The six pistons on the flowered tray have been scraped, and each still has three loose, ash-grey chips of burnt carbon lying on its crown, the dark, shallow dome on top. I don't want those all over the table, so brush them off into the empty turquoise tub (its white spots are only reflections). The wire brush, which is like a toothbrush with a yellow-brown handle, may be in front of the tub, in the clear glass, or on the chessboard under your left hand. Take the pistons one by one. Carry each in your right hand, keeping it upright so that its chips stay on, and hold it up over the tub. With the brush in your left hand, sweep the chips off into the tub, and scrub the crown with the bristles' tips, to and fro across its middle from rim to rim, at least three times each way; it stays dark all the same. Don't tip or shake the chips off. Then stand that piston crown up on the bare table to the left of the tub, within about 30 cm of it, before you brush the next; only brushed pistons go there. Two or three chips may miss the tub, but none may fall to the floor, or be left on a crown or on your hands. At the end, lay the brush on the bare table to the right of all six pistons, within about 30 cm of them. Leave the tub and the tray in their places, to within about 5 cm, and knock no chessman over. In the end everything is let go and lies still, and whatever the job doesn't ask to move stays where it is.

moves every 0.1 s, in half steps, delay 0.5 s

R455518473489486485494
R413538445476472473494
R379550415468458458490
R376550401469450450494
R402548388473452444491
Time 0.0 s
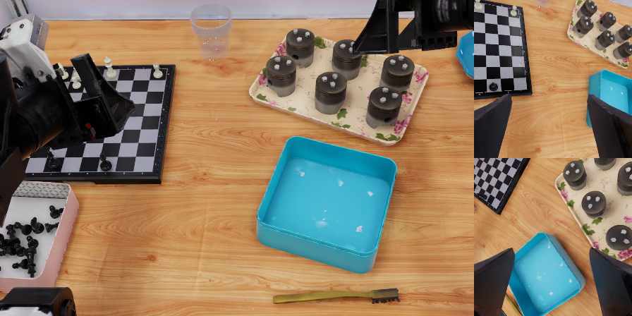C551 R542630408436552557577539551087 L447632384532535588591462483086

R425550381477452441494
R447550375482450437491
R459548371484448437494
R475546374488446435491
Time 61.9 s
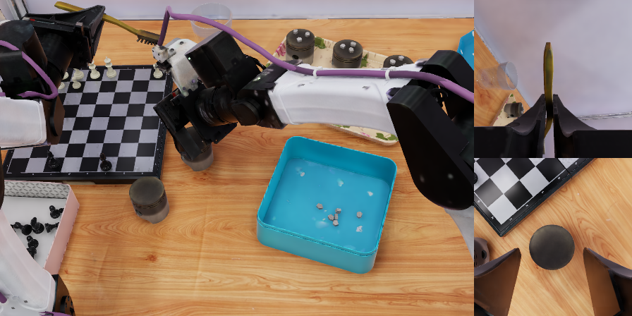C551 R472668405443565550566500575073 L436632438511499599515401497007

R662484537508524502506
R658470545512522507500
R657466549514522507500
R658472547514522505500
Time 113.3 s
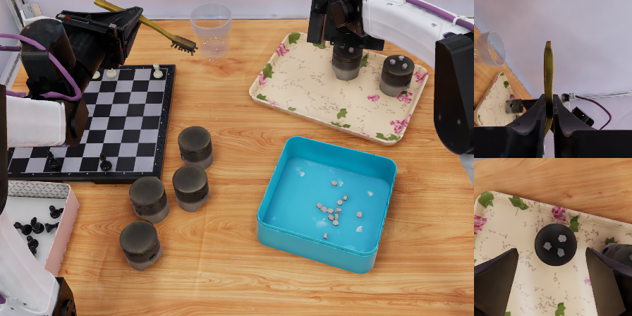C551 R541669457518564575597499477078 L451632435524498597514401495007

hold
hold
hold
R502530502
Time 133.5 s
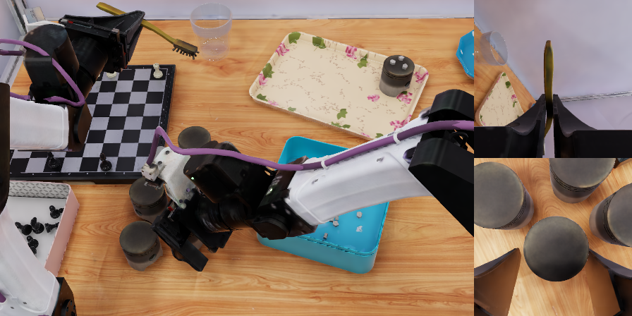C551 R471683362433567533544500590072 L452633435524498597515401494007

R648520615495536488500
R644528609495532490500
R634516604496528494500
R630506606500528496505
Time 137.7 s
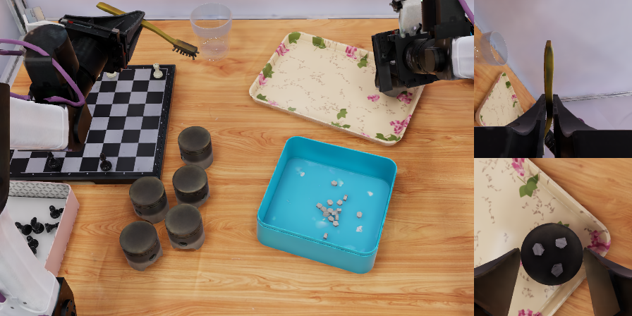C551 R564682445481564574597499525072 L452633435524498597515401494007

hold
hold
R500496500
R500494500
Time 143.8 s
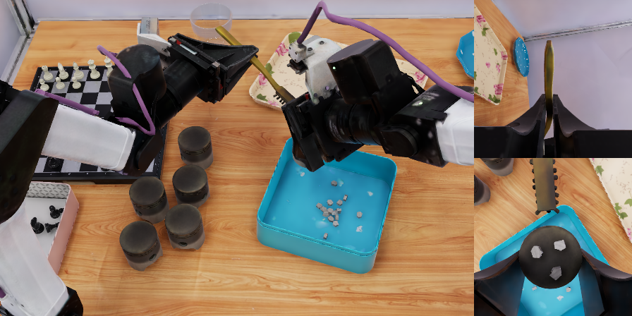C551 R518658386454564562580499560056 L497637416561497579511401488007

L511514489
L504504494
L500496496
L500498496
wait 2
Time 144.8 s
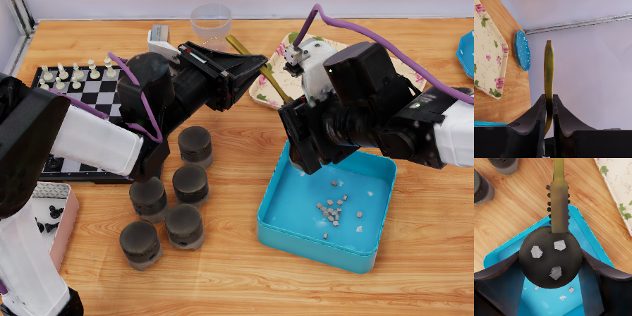C551 R517658385453564561579499561056 L501640414563498577510401489007

hold
R498496502
R498496502
R498494502
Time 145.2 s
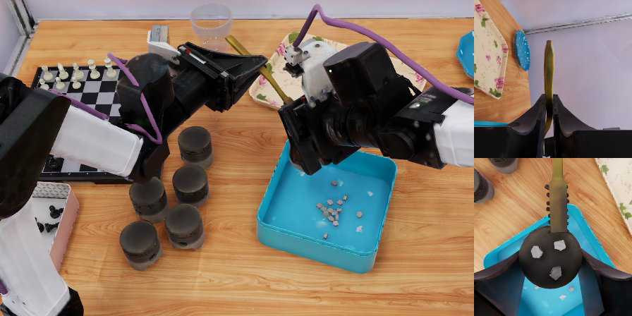C551 R517658385453564561579499561056 L501640414563498577510401488007

R498494502 L525502481500506500494
R498494502 L548506463500514500494
R498494502 L567504444500520500494
R498494502 L570504440500522500494
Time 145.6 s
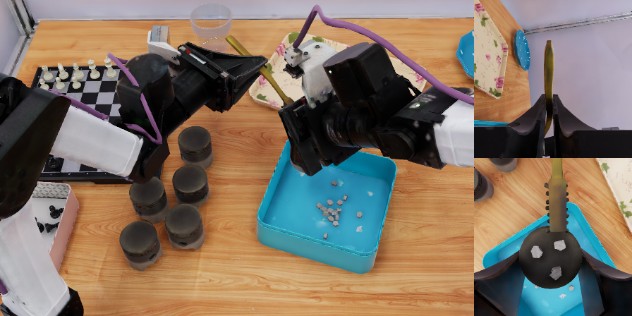C551 R517658385454565561579499561056 L501640414564498577510401488007

R498494502 L519504483500506500494
R498494502 L472504526500490500494
R506496508 L435502558496478496494
R513498513502504500490 L418500573490472493494
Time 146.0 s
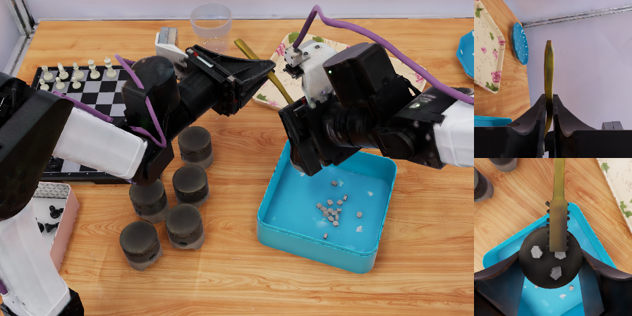C551 R517658384454565560579499561056 L505640410568497574510401488007

R523498521502508500490 L439504555494480498494
R532498528502512500490 L466506530498488502494
R525498521502508500490 L510508495500500504494
R513498513 L538506474500510504494
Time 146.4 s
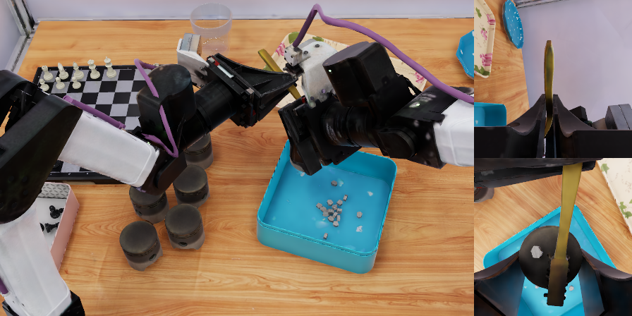C551 R517658385454565561579499561056 L511640405572497569508401487007

R500498502 L557506453500516504494
L567506444498520502494
R486498491502494500490 L521506485498504502494
R475498483502490500490 L474506527498490502494
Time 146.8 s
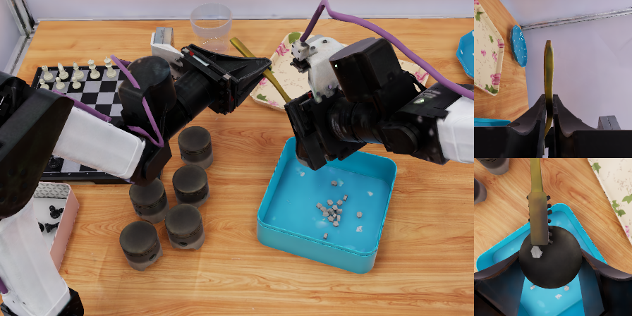C551 R520658387456565562581499558056 L502639412565496576508401488007

R477498483502490500490 L432506562494476498494
R481498487502492500490 L413504577490472493494
R492498496 L462504534494486498494
R496498498 L519506487500504504494
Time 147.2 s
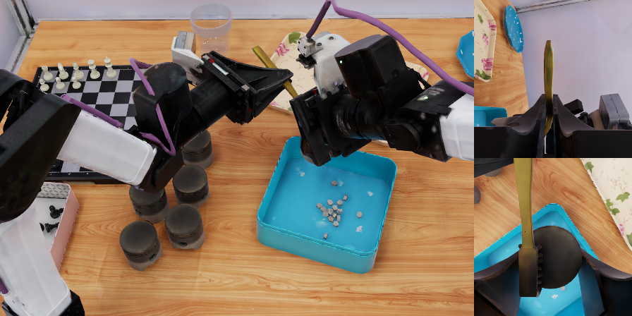C551 R521658388457565563582499557056 L511639405573496569508401487007

R496498498 L565506446500518504494
R496498498 L584506427500526504494
R496498498 L529506476500508502494
R496498498 L470506530498488502494
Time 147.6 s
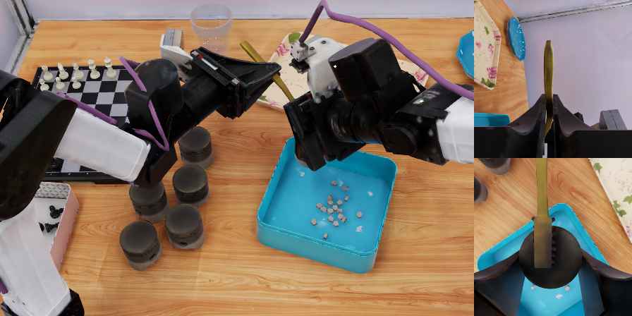C551 R519658386455565562581499559056 L504639411567496574508401488007

R496498498 L428506568498474502494
L409506583498468502494
L435506558498476502494
L462506534498486502494
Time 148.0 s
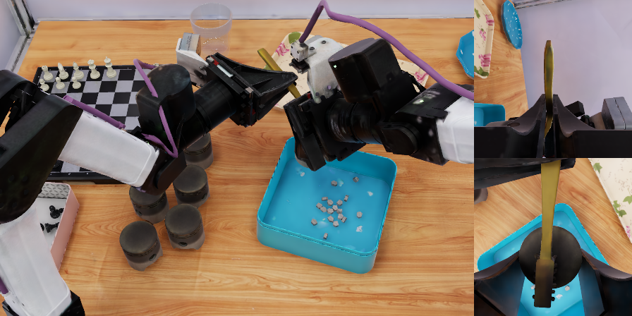C551 R519658386455565562581499559056 L513639403574496567507401487007

L483506517498492502494
L487506513498494502494
L489506511498494502494
L489506511498494502494
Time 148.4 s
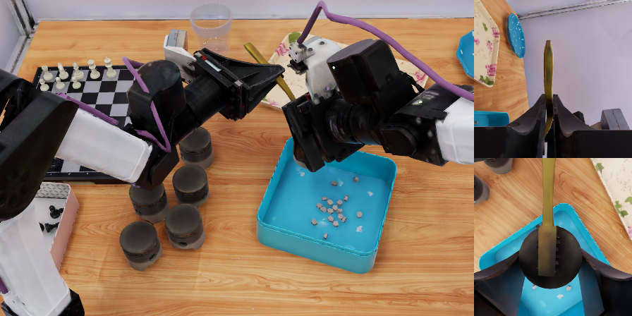C551 R518658386455565561580499560056 L506639410568496573508401487007

L491506510
L491506510
L494506508
L494506508
L496506506
L498506504
L498504504
L498506502
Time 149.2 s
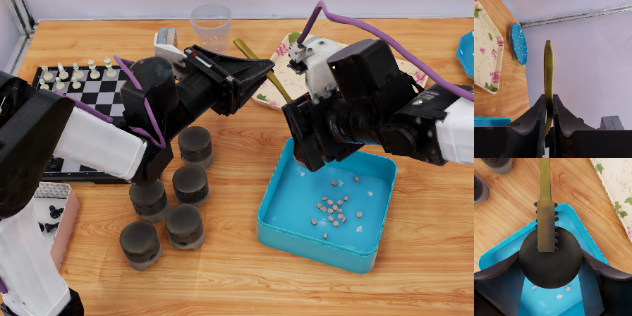C551 R518658386455564562580499560056 L503640412566496575509401487007

L500504502
L500504500
L502504500
L502504500
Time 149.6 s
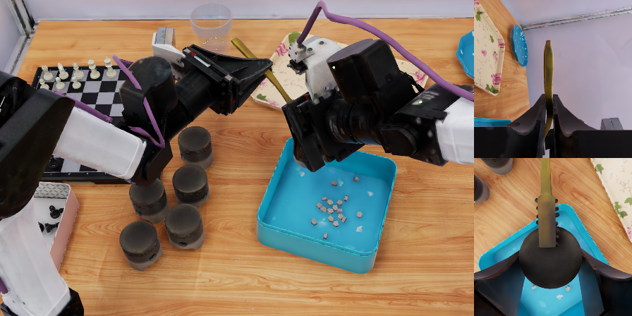C551 R518658386455564562580499560056 L503640412565497576509401488007

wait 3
L523502481500508502494
L546502463500514502494
L572502440500524502494
L591500419502530500494
R498496502 L547498457502518500494
R498496504 L492496508502500500494
L439492551500484496494
L416490569496476492494
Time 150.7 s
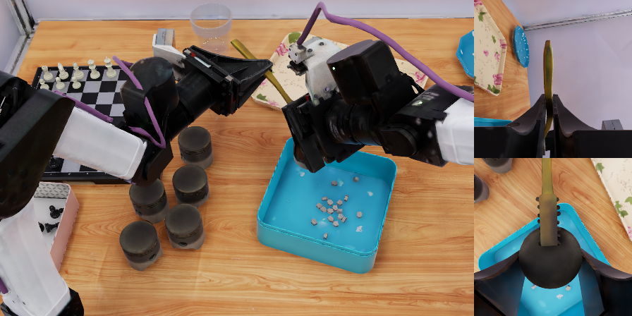C551 R518658386455565561580499560056 L504640412565498576510401489007

L466492528502492498494
L527496476508510504494
L578492432510526503494
L604490408508536502494
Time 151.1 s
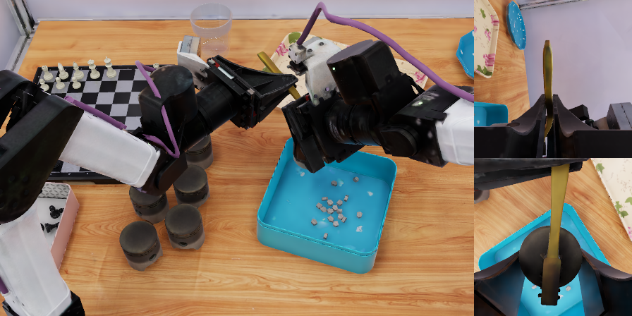C551 R518658386454564561580499560056 L510641406571499571509401489007

R500496504 L553492451506522502494
R500496504 L492494504506502502494
R500496502 L441490549502486496494
L416488569498476492494
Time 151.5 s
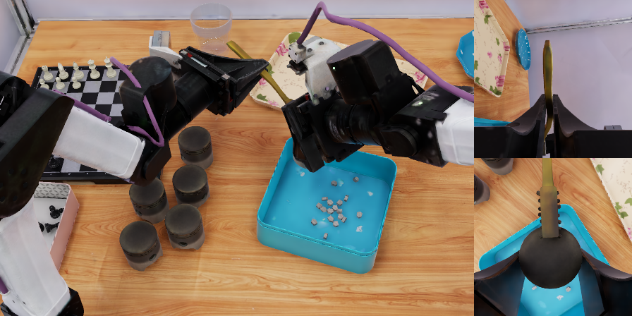C551 R518658386454564561580499560056 L502641413564499577509401492007

L466492526502492498494
L527494476508510504494
L580492433510526503494
L604490408510536503494
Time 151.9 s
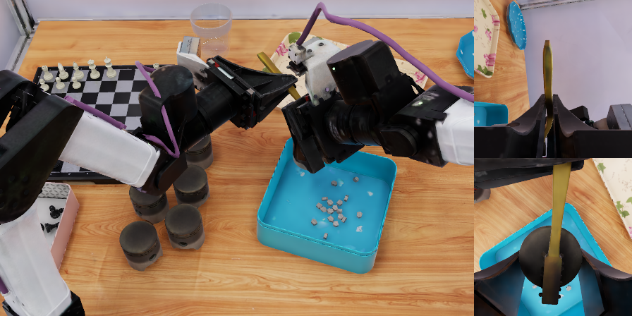C551 R518658386454565561580499561056 L510641406571499571509401490007

R500496504 L553492451508522502494
R498496504 L492494504506502502494
L441490549502486496494
L416488569498476492494
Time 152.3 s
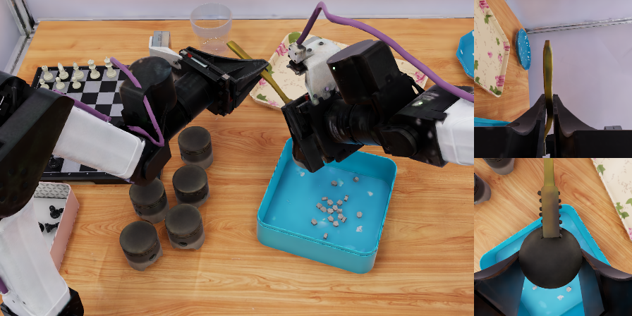C551 R518658386454564561580499561056 L502641413564500577509401492007

L377470589502466498494
L348452599508458504494
R464500468498494500490 L322434598510452505494
R428504434498486498490 L314408589516452501494
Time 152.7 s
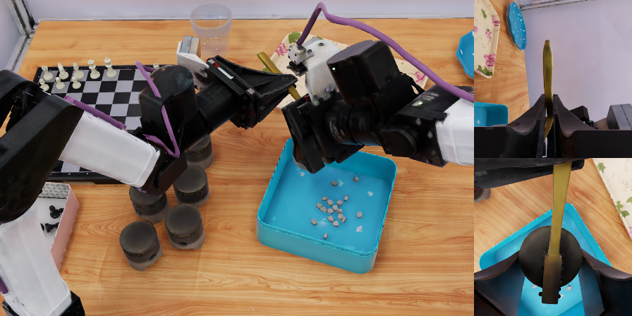C551 R518658386454565561580499561056 L510641406571499571509401490007

R397506404496478498490 L316406569518454497494
R384506395496478498490 L312422559518454497494
R391512404494484496490 L376442533516470497494
R397522410494488494490 L443446515516488497494
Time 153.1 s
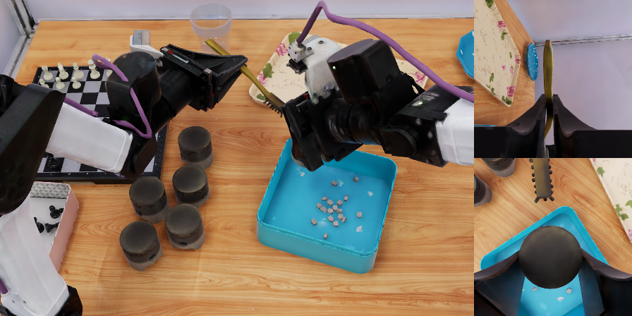C551 R517657386453563562580499561056 L488644421554505584513401497007

R399532410492488492490 L498442502518502497494
R401534408493488490490 L518440497518508497494
R401536410495486490490 L518440497518508497494
R401542410495484490490 L518438497518508497494
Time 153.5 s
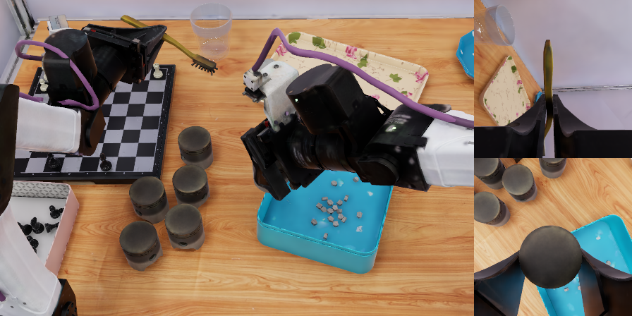C551 R500655372442561555569499573056 L456639434527505596516401501007

R426578428495490490490 L518440497518508497494
R449610447495498490490 L516450495516506497494
R479636475497504490490 L512464495512504497494
R500652492499508490490 L506480496508502498494
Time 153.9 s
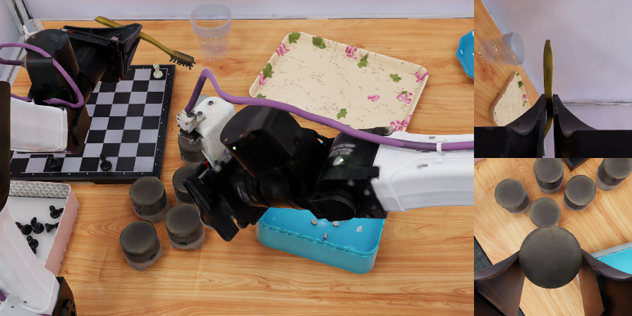C551 R481654356435560547558500581056 L450640435521506598516401503007

R516638499499508488490 L502494498
R518612499497508490490 L500500500
R514580499498508494490
R514566499498506496490 L498506500
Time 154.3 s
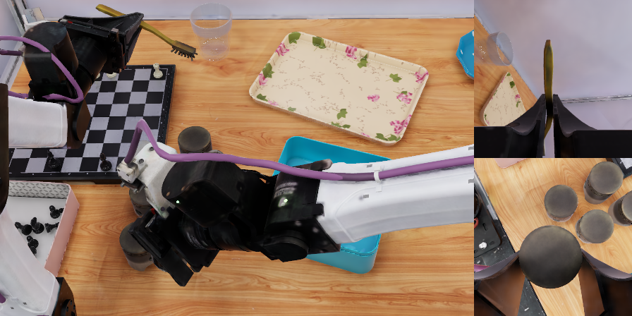C551 R467660344431561539550500587056 L451634435523500597515401497007

R520564497498506492490 L498506500
R526566496497506486490 L498508500
R530562494495506484490 L498506500
R530560494495506484490 L498506500
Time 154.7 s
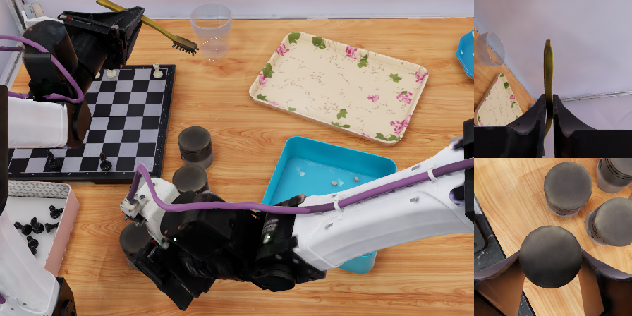C551 R466675344432562540550500586056 L452631435524497597515401493007

R530558494495506484490 L498506500
R530558494495506484490 L498506500
R530554494497504484490 L498506500
R524540493497504488490 L498506500
